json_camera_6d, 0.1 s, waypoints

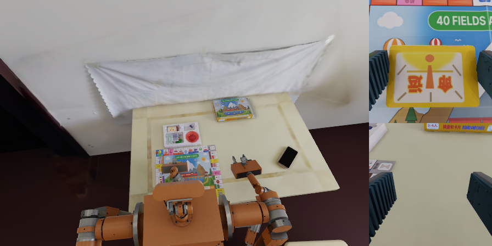R 353 227 1334, -15 -44 88, 98 -17 8, 59. L -61 279 1384, -1 2 100, 100 -9 1, 69. Camera 1348, -3 -57 -82
{"right": {"position": [0.353, 0.227, 1.334], "rotation": [-0.113, -0.881, -0.460, 0.983, -0.167, 0.078], "gripper": 0.059}, "left": {"position": [-0.061, 0.279, 1.384], "rotation": [-0.091, -0.996, 0.019, 0.996, -0.091, 0.010], "gripper": 0.069}}

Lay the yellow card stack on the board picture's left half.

{"right": {"position": [0.352, 0.227, 1.334], "rotation": [-0.122, -0.879, -0.461, 0.982, -0.173, 0.071], "gripper": 0.060}, "left": {"position": [-0.058, 0.316, 1.387], "rotation": [-0.087, -0.996, 0.014, 0.996, -0.086, 0.030], "gripper": 0.062}}
